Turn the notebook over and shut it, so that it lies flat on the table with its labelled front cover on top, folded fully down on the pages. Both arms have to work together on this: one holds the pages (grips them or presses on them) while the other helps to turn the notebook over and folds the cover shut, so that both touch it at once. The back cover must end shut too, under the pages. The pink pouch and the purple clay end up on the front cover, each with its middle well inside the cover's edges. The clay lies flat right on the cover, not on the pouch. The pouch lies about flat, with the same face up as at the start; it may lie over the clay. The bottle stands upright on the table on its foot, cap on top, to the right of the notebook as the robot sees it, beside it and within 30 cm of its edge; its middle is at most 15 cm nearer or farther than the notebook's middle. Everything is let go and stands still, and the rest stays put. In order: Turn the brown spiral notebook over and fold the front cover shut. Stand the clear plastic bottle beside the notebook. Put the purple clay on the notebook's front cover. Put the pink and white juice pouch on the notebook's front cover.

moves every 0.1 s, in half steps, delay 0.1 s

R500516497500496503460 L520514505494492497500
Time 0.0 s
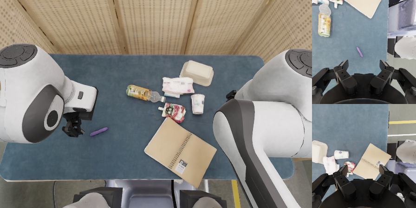C568 R561639290503600501496501400085e556557170 L439645292500600496493496400085e432556178

R499534493499492504460 L541528509489486494500
R498550490499486507460 L560542513481478490500
R498564487497484509460 L575554517477476486500
R497568486496482510460 L581558526474474486500
R494570486496482510460 L581558529474472486500
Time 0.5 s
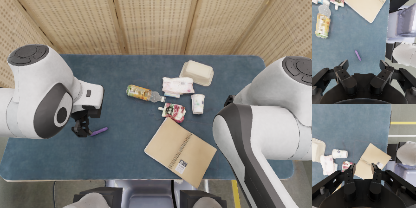C568 R562645288501600501502500400033e557557170 L446650292504599489502489401085e433553184

R494568489497482511466 L582558530474472486500
R494568489497484511482 L582556527474472486500
R494568489497484511500 L582554527474472486500
R493568487497484511500 L581554526474472486500
R491570489496484513500 L581554526474472486500
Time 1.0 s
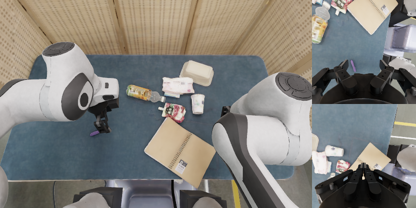C568 R562654286497600499511500401001e559556171 L458658295513597479515477404085e434549199

R491570489496482513500 L581554526474472486500
R491570489496482513499 L582554524474472486500
R491568489494484511499 L582556524476472488500
R491568489494484511499 L584556526476472488500
R491568489494484511499 L582556524476472488500
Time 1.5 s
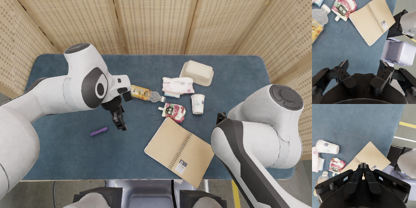C568 R562666284492600497521499402001e561554176 L472668298525592469528462412085e436549217

R491568489497484511499 L581556526476472488500
R491570489497484511499 L581556526476470488500
R493570487497484511499 L581556526476470488500
R491570486494484511499 L581556526476472488500
R494570486494484511499 L581556526476472488500
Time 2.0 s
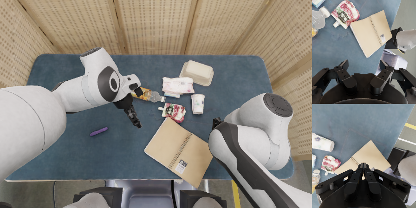C568 R561676282488599495531499405001e563552183 L484676301537585462537449422085e439551231

R494570486494484511499 L582556527476472488500
R496570487496484510499 L582556527476472488500
R496570487496484510499 L582558527474472489500
R494570486496484510499 L581558526474472489500
R496570484496484510499 L581558526474472489500
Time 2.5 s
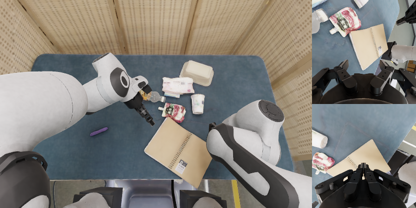C568 R560687280483598492540499408001e565550194 L497684304549576459544437436085e442556245

R498570484494484509499 L581558526476470488500
R498572484494484509499 L581558526476470488500
R500574486496486507499 L577562522479474490500
R503576486494486506499 L572564520480476492500
R504578487494490503499 L562568513484482493500
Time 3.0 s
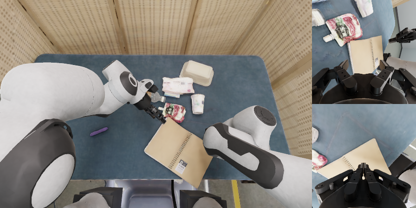C568 R559697278478597489548501412001e565549207 L509693307561568458548427451085e445563257

R506576491496492501499 L552566506487486496500
R507570496496494499499 L540562502491490497500
R511560500 L530550504494494497500
R511550503 L521540507497494497500
R511538506 L517526508
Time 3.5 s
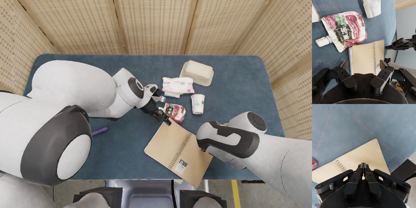C568 R559707276477597487550501413001e562550221 L514702306563565457549424457085e447568264

R510530504 L514522508
R509524503 L513522507
R506522503 L513522507
R504522501 L514524505
R504522501 L514524505
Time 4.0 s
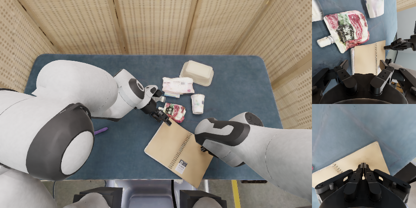C568 R559710276477596487550500413001e560551228 L514704307563565458550424457085e447570265

R504522501 L514524505
R504526501 L514522505
R504530501 L514520505
R503528500 L514518505
R503524500 L514516505
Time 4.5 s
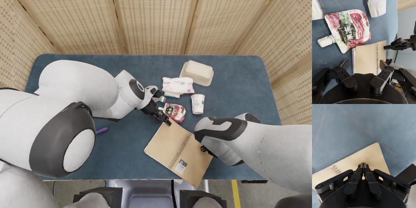C568 R560712276477596488549501413001e558552230 L515706307563565458550424458085e448571266

R503520500 L511514506
R503518500 L510512504
R503518500 L506508503
R503518500 L504506501
R503518500
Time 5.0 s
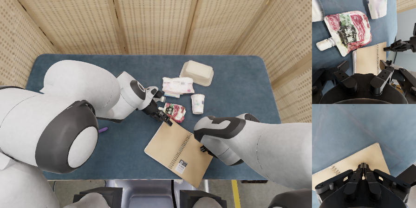C568 R560712276477596488549501413001e558552231 L516708307565564458549423458085e448572267

R503518500
R503518500 L496496501
R503518500 L496496501
R503526500 L500490503
R503534500 L504486501
R503534500 L508484497
R503534500497496494499 L515484493
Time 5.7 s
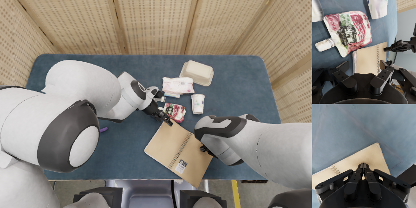C568 R559712276475596489549503413001e558552231 L517707308565564458548423458085e449572268

R503534500496496493499 L518486487
R503534500496496493499 L520486483
R503534500496496493499 L517478483
R503534500496494493499 L511470483
R503532500496494493499 L507458484
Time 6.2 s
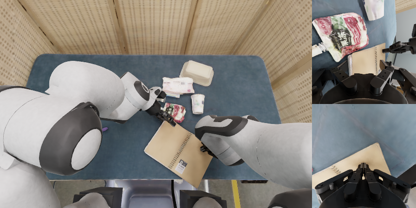C568 R559712276475596490548503412001e558552231 L521707307565564458548423457085e450572267

R503532500494494494499 L504446484
R503532500494494494499 L501442484
R503532500494494494499 L497440483496498504500
R503532500494494494499 L493444479494498506500
R503532500494494494499 L488448478493498504500
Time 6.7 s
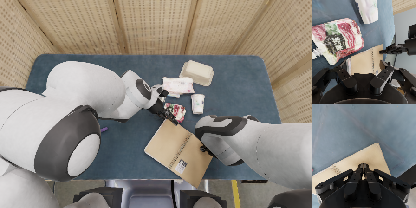C568 R559713277475596490548503413001e558552231 L523702308565564459547424456085e450570265

R503532500494494494499 L484456476494498506460
R503532500494496494499 L483462475494498506460
R503532500494496494499 L481468473494500506460
R504532499494496494499 L480470472493500504460
R504532499494494494499 L481472471493500504460
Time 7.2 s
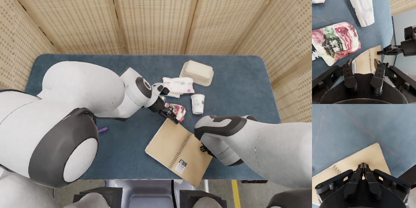C568 R559713277475596490548503413001e558552231 L524700308566564460547424455050e450569263

R504532499494494494499 L481472471492500506460
R504500499494494494499 L481474476494500506470
R504470499494496494499 L481478485499500504484
R504470499493498496499 L482488493501500504490
R503444497 L484494499501502504490
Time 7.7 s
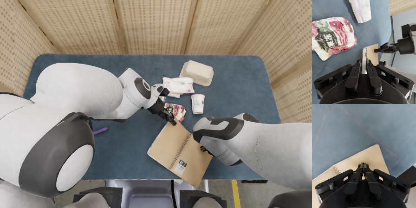C568 R560711277480597487551499414001e559551228 L522696304565563458548423458010e449566261

R496422493 L492498506500500503490
R494432489 L499502510
R486446486500504511499 L504474510504500504490
R479468479497504514499 L506446508506500508490
R484486476494502509499 L507446507507500507490
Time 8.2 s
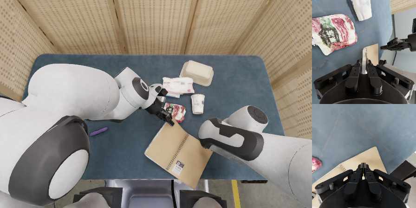C568 R559702279477596487551500414001e564549218 L520694305563565458550425458010e448564257

R484494479493502507499 L504426501507500507490
R484496482493502510499 L497416492506502508490
R480496483492502511499 L493408485506502508490
R483496489493502510499 L494428486503502506490
R482494493494500511499 L491426483494496509490
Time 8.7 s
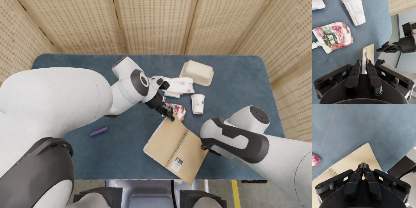C568 R557701277474595484550499413001e565549216 L519679306560570462554429455010e446558248

R479492496494498511499 L486424483485492510490
R477492497495498514499 L483416486478488514490
R480494497496498513499 L487434493483490509490
R482496499494500511499 L487426496483488512490
R482496496494500511499 L487420499480488512490
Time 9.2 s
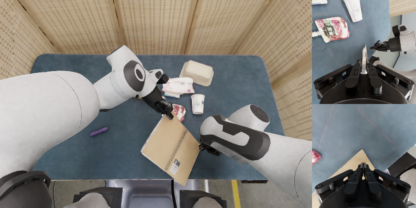C568 R554700276470594482550500413001e565549216 L516666303557571459563430466010e443553238

R479496496493498513499 L483410497478486514490
R483498497494498511499 L489424503483490509490
R480498497493498513499 L482436504479486513490
R477498497492498514499 L476450502473482519490
R475498497490498516499 L466464500468480524490
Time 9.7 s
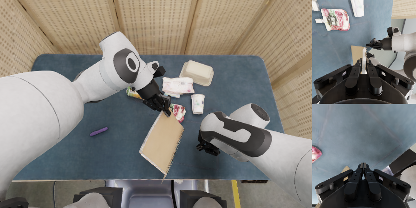C568 R551699276465592480549500413001e564549216 L511655302553572455572434480010e441551232

R475500497489498517499 L463472500466478526490
R475502497489498517499 L459482502468476527490
R475504497489498517499 L458486501468476527490
R475506497487498516499 L456488499469476529490
R473504499487498516499 L456488499468476530490
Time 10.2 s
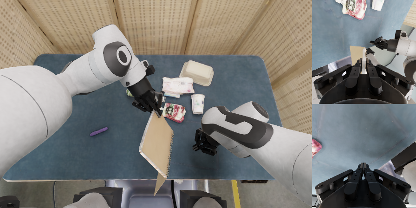C568 R546697275456587476549501413001e564549218 L501652300546572448586450508010e439551231

R473504499487498516499 L456488499469476531490
R475504500489498517499 L455488501471476533490
R475504500489498517499 L455488501472476531490
R475504500489498517499 L455488501474476533490
R473504499490498516499 L453488499474476533490
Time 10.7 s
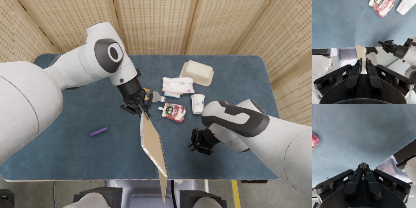C568 R540696275449581471549500413001e562550223 L490652297538572442592476531010e438551232

R473504499490498516499 L453488499475476534490
R473504499489498517499 L455488501475476534490
R472502500489498517499 L455490501478476534490
R472502500489498517499 L455490501479476536490
R472504500489498517499 L456490502479476536490
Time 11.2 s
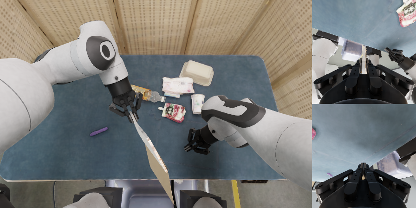C568 R536695275442575467549500413001e560551227 L479652295530572437587506549010e437551232

R470504502490498519499 L458488501481476537490
R470504502492498517499 L459488502481478537490
R470506502490498516499 L462488502483478537490
R469506503490498516499 L463490503483476537490
R466506503490498516499 L466490503485476538490
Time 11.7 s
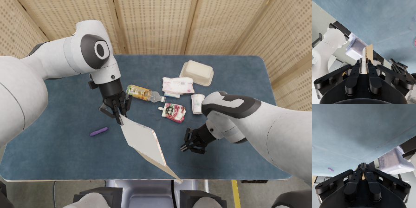C568 R531694274436568464549500413001e558552231 L469652293521572433572535560010e437551232

R466506503490498516499 L466490503486476540490
R466508506492498514499 L470490505488476538490
R468508507492498514499 L473490505488478538490
R466510512493498513499 L477490506491478538490
R466512515493498513499 L479492507492478540490
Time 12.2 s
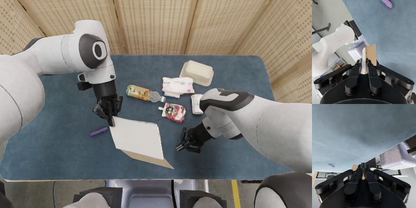C568 R526694275431562461549499413001e556554236 L461652291511571431546558567010e436551232

R466514517496498510499 L490492510492478537490
R471516519497498509499 L499492510493480533490
R473516516497498506499 L509492511495486526490
R476516516497498506499 L513494513496490521490
R476514516497498506499 L516494513497492520490
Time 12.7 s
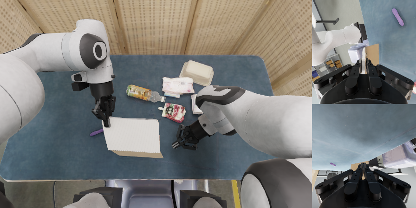C568 R522695278430560460549499413001e554555240 L457652291505572430521567571010e436551232

R476514516497498506499 L516494513497492520490
R478514514 L517496511496492518490
R480512512 L517496511496496513490
R485510507 L517496514497500506490
R487508504 L517496514
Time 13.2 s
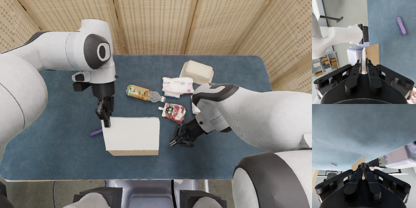C568 R520696280430559460549499413001e552557242 L458651291501572430507569572010e437551232

R490508502 L517496514496504499490
R490508502 L517496514497506497490
R493508501 L517496514496506496490
R496508501 L514498514496506496490
R499504501 L511502511496504496490
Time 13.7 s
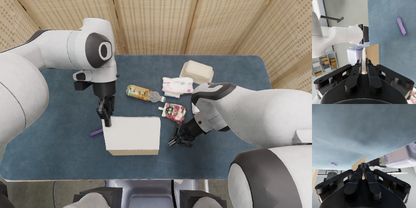C568 R519697280429558459550499413001e551558244 L459650291500572430507570572010e437551233

L506506508
L501506504
R501496501
R500496500
R501496499 L500494497
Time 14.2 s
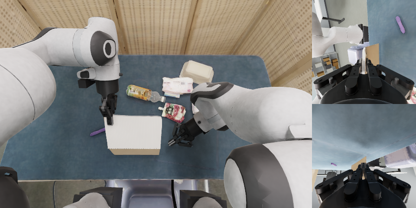C568 R518697281429557459550499413001e551558246 L460652293499570429508571570010e438552236

R501496499 L500494497
R501496499 L500494497
R501496499 L499496496
R501496499 L499496496
R500496497 L501496496
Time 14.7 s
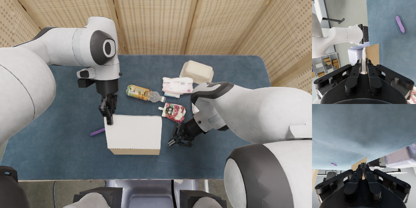C568 R519697281429557459550499413001e551558246 L459651293500570429509571570010e438552236

R499496499 L501496496
R499496499 L501498496
R499496499 L503500494
R499496499 L503502494
R500496497 L503504494
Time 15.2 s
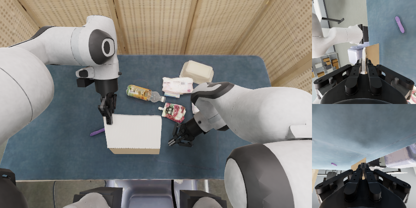C568 R519697281429557459550499413001e551558245 L459650293500571429509570570010e438552235

R500496497 L503504494
L503504494
R501500496 L503502497
R501500496
hold
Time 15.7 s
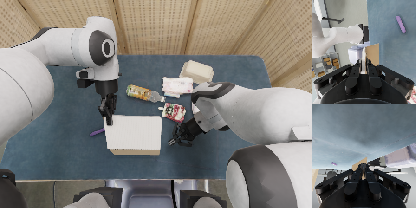C568 R518696281429557459550500413001e551558245 L460651292500570429509571570010e438552235

hold
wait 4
R477504500
R452506501
R431510499
R419514500
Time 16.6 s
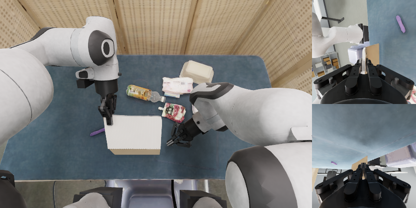C568 R514696280428556459550501413001e550558245 L460651293500571429509571570010e438552235

R423518487
R429520475500500494499
R450520454499500493499
R468518438499502493499
R485512427500502494499 L500510500
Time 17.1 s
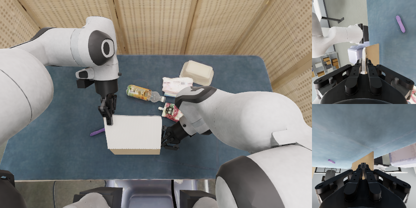C568 R502698276429556458551501414001e547558244 L460651293500571429509571570010e438552235

R493508421 L500518500
R498504414 L500540500
R497504408 L500558500
R498504431 L500550500
R497504446 L501560501
